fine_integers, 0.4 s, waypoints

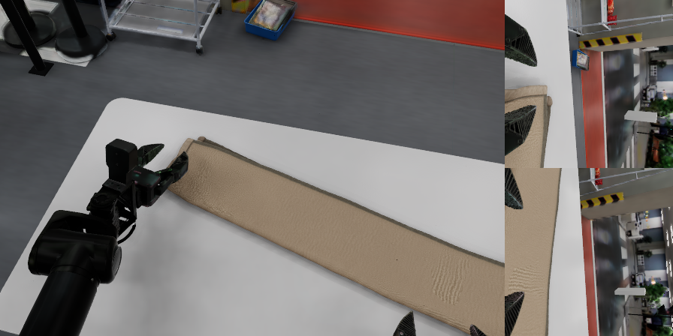R 418 -192 110, 96 8 -28, 6 -100 -7, 93. L 659 373 45, 93 -11 -34, -12 -99 0, 50. Camera 134 49 831, 55 15 -82, 26 -97 0
41816,-19227,11035,-24435,-46,-18216,9300,65886,37289,4537,25104,-1469,17596,5044

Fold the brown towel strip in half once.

41816,-19227,11035,-24435,-46,-18216,9300,66034,36577,4039,25075,-1488,17609,4966
